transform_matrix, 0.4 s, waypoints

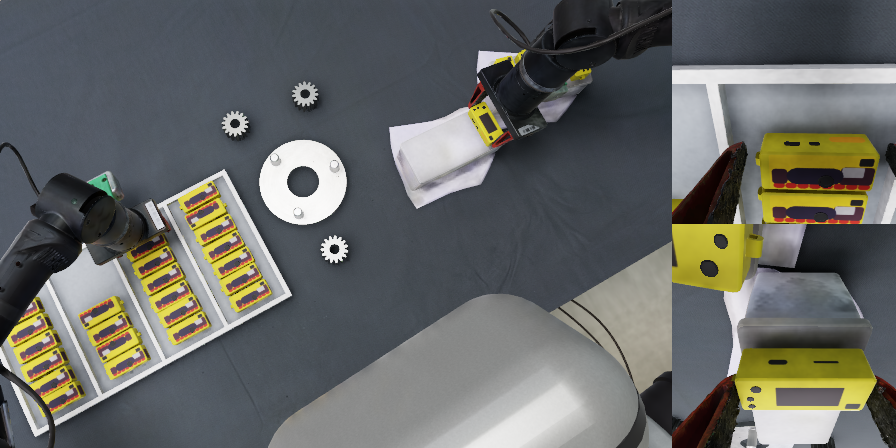R 346 -336 89, 2 26 -96, -99 11 1, 60. L 486 181 27, 0 0 -100, -8 -100 0, 74. Camera 217 8 919, 15 -10 -98, -55 -84 0
right matrix: -0.111 -0.994 0.021 0.346 -0.959 0.113 0.262 -0.336 -0.262 0.009 -0.965 0.089; gripper: 0.060
left matrix: 0.997 -0.078 -0.003 0.486 -0.078 -0.997 0.003 0.181 -0.003 -0.003 -1.000 0.027; gripper: 0.074

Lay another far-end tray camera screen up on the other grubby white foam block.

right matrix: -0.105 -0.994 0.025 0.347 -0.958 0.108 0.267 -0.336 -0.268 0.004 -0.963 0.086; gripper: 0.049
left matrix: 0.997 -0.077 -0.001 0.487 -0.077 -0.997 0.002 0.179 -0.001 -0.002 -1.000 0.024; gripper: 0.071
